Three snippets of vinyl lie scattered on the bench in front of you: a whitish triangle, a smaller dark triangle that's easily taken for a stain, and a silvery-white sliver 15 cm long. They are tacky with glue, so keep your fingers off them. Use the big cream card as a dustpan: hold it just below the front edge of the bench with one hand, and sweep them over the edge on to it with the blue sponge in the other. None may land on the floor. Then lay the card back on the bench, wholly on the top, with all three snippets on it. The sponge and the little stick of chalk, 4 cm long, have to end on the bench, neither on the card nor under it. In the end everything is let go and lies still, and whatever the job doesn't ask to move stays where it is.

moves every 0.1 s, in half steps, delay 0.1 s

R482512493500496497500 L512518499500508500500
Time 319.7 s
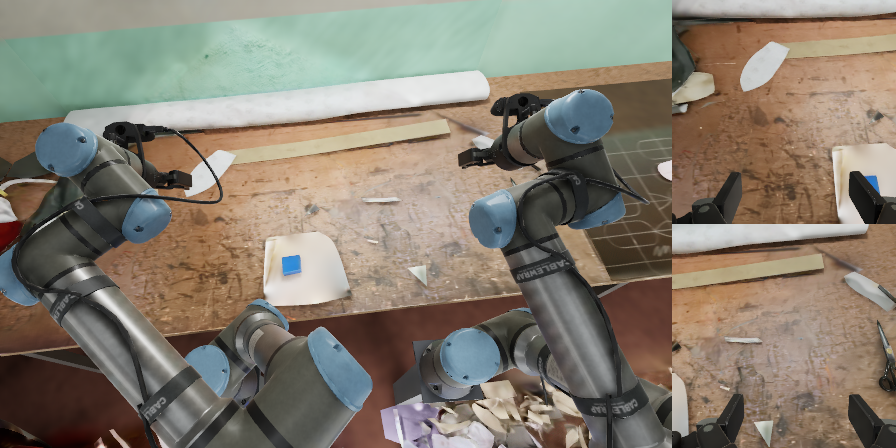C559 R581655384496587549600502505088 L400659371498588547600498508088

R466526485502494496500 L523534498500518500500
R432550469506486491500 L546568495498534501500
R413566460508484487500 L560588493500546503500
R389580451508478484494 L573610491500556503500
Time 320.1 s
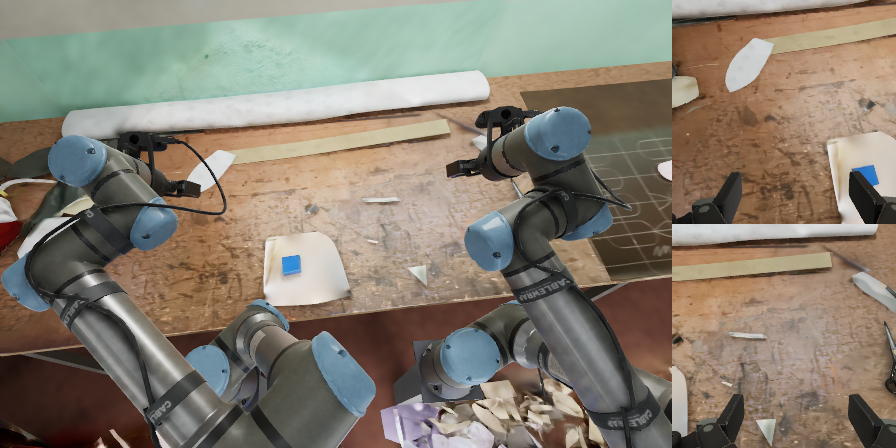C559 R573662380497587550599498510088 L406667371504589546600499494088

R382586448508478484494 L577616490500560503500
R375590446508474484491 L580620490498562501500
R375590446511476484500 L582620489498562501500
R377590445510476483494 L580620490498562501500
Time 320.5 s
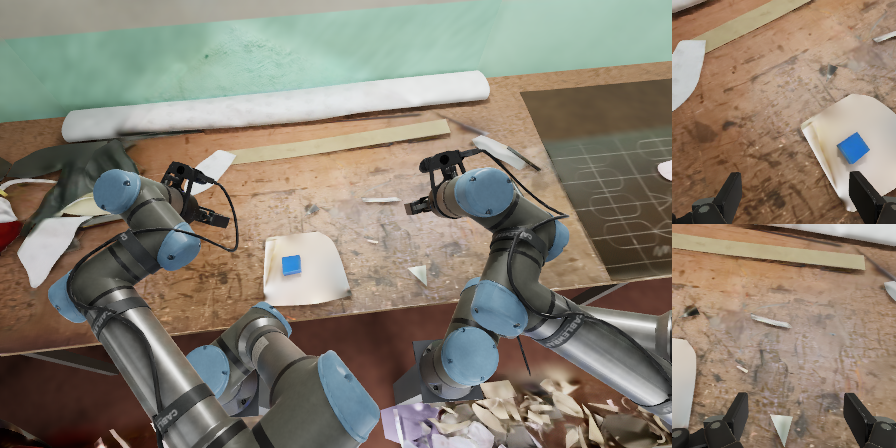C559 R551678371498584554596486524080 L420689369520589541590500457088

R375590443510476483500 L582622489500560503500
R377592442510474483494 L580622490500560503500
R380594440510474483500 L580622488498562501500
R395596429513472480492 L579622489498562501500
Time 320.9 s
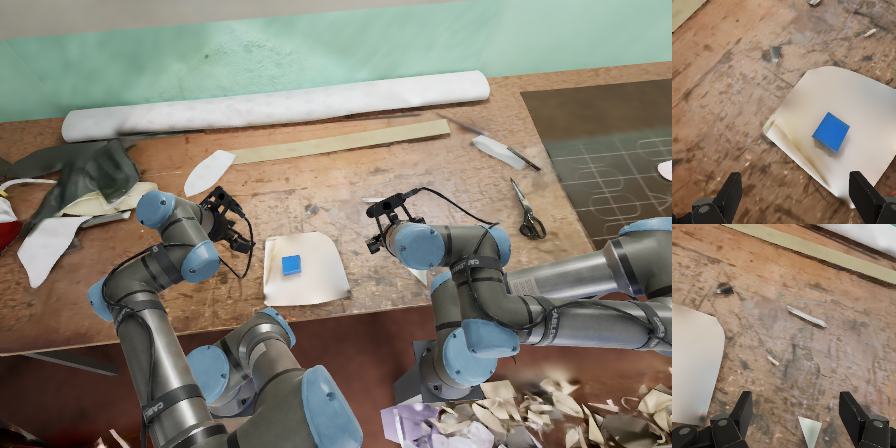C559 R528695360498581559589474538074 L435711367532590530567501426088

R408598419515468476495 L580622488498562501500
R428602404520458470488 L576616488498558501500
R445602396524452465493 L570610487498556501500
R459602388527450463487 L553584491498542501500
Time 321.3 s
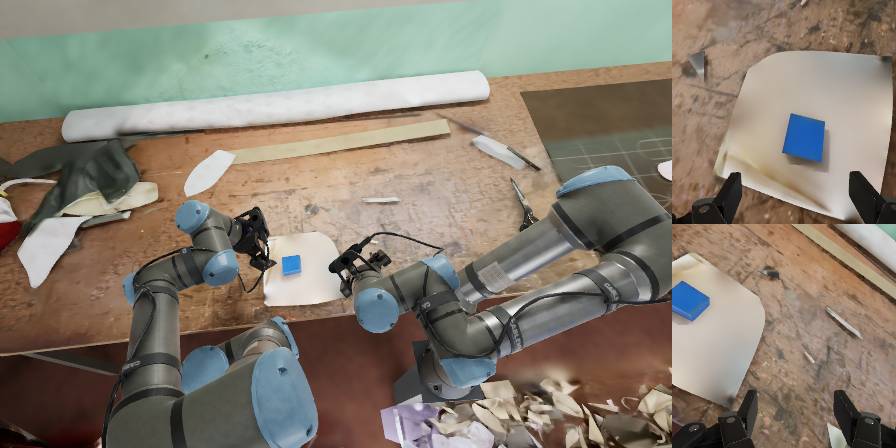C559 R512713345497575567573456553064 L449733365541590515534500406088

R466602388527450463493 L540562493500530503500
R473598400533458463489 L518528497498514501500
R477590415538464467495 L508512497500506500500
R479584428546470468492
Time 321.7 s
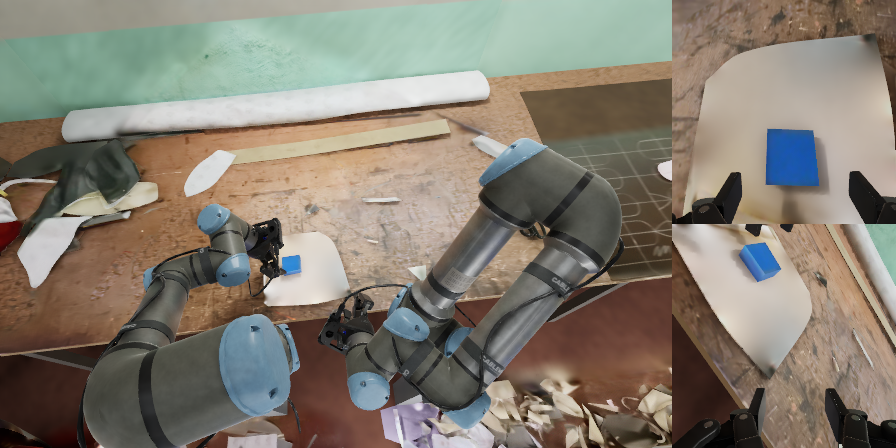C559 R506731325491562578542431559052 L455743363542591507517500401088

R478584434549470466500
R469578455553474468494
R460572473555476469500
R446558498555482477500
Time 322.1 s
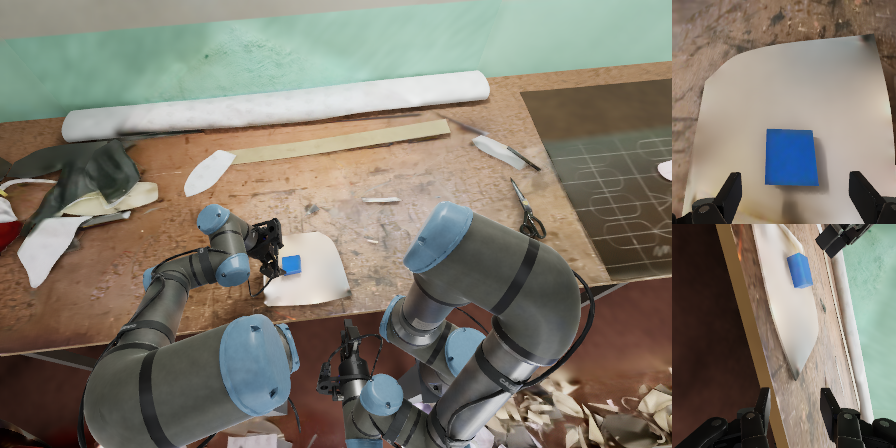C559 R501746315486536592516409538045 L455743363542591507517500401088

R440550513556486481500
R444538525548490487500
R451532524542490489500
R472516513522494493500
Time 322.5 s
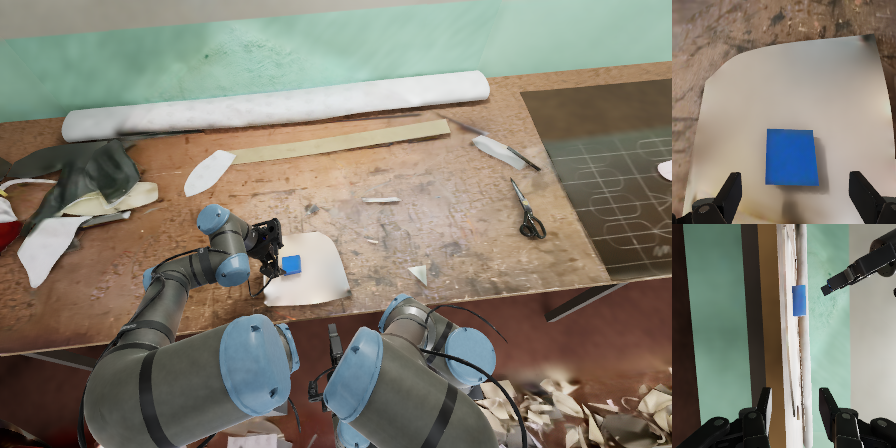C559 R491755317480506598502400507044 L455743363542591507517500401088

R488508504510498497500
hold
hold
hold
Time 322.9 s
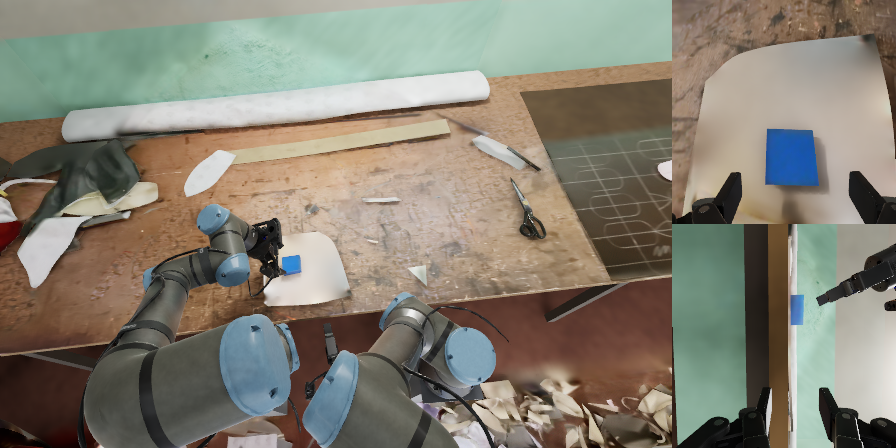C559 R488756318479500598500400500044 L455743363542591507517500401088

hold
L502514503
L505528504
L510542503500500500493
L511544502500500500493
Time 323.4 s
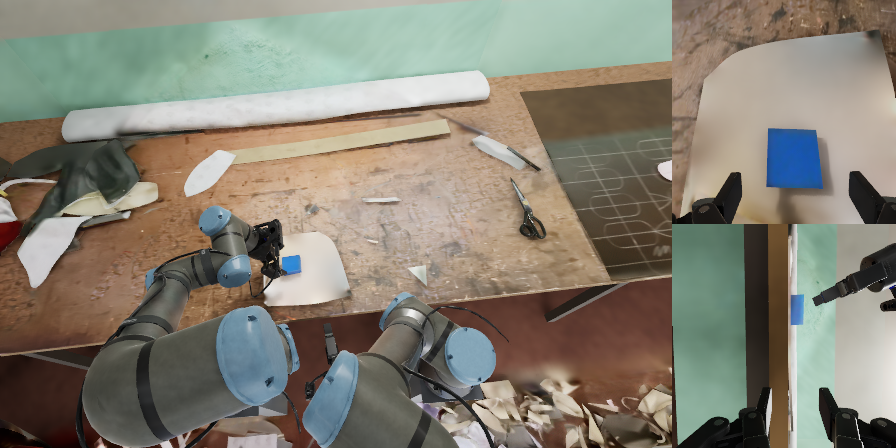C559 R488757318479500598500400500044 L456746364542591508517501401088

L511542502498500501490
L510540503
L506524501498500501460
L503512500499500498460
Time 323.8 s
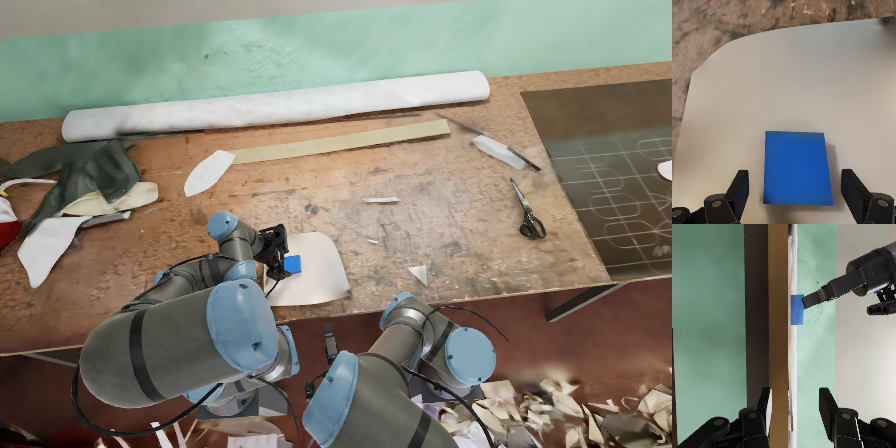C559 R488757318479500598500400499044 L458753365541591507517500401077

L502500499500500500460
L502502499500500500460
L500500500500498500460
L500502500500500500460
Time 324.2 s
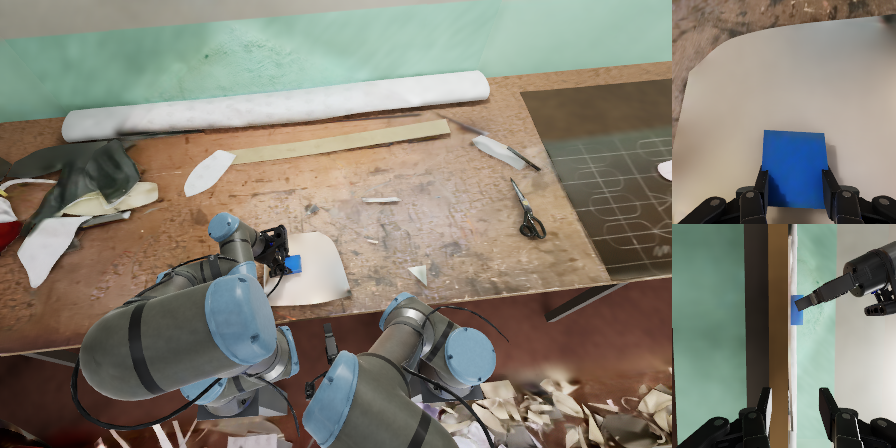C559 R488757318479500598500400499044 L458754365542591508517500401044

L500500500500500500460
L500500500500500500460
hold
hold
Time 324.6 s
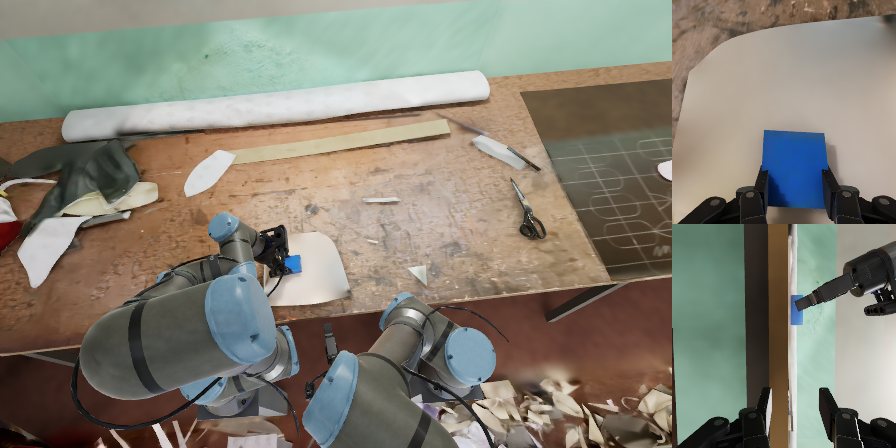C559 R488757318479500598500400499044 L458754365542591508517500401044

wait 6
L499482508
L498462517
L494450532500502500490
L494454539500504500490
L494468539501528502490
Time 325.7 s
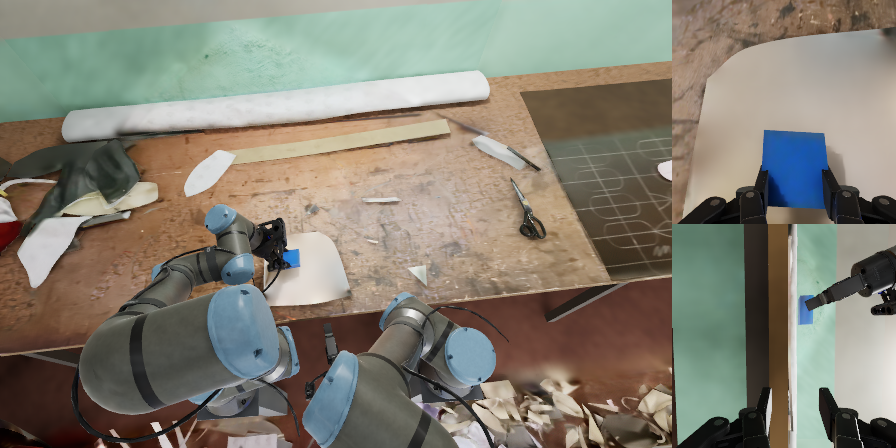C559 R488757318479500598500400499044 L457748368542591507517500401044

L497482532504552505490
L495494531505568506490
L494500532505568506490
L492504536504568505490
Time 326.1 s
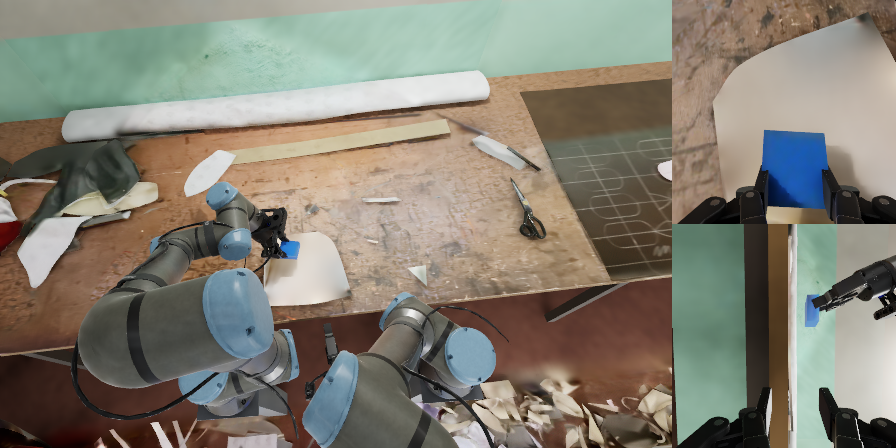C559 R488757318479500598500400499044 L456744375540592496486502401044

L492506536504568505490
L493506538502566506490
L495506536503566508490
L493506538505568506490
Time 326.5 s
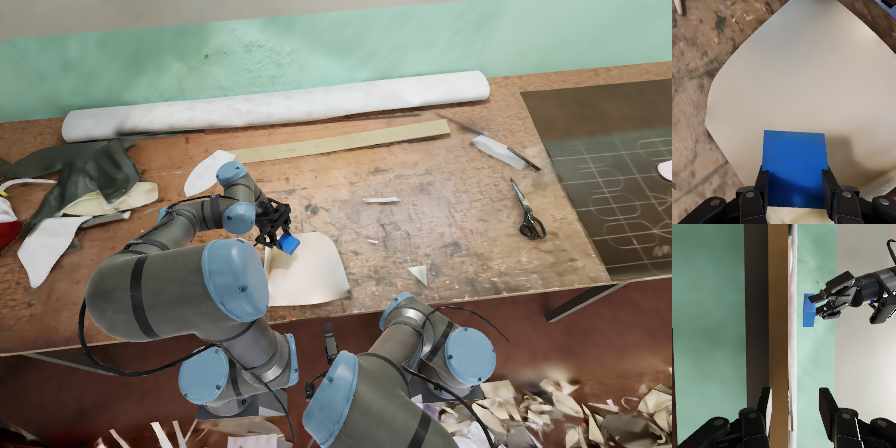C559 R488757318479500598500400499044 L455745381532593482446503416044

L492506536504568505490
L492506536504568505490
L493506538502568506490
L493508538505568506490
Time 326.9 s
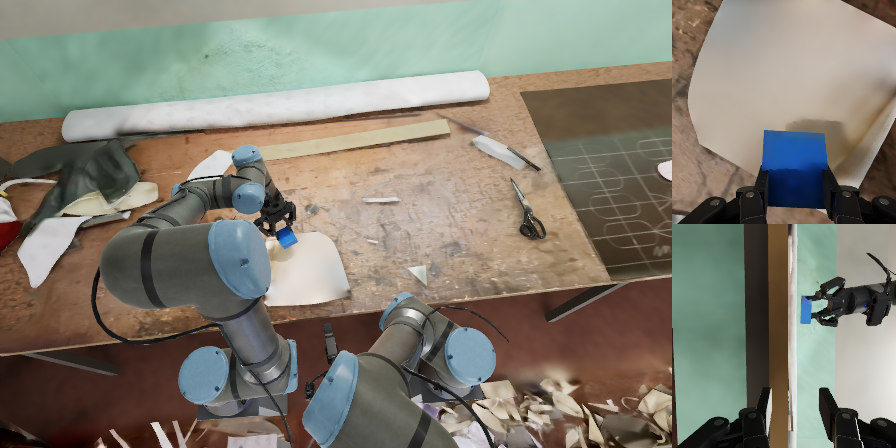C559 R488757318479500598500400499044 L453746388519595474415502447044

L491508539504566505490
L491510552502542503490
L490510567501518502490
L490512570
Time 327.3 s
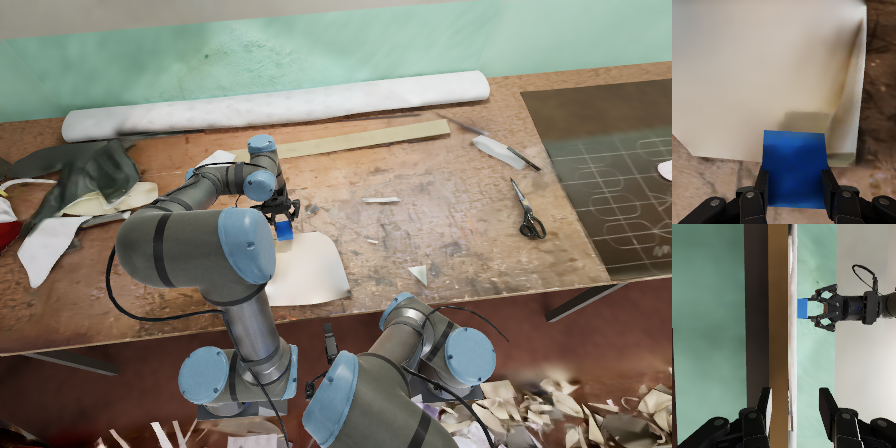C559 R488757318479500598500400499044 L451747396507596471402500479044

L489510563
L492508536
L496504515
hold
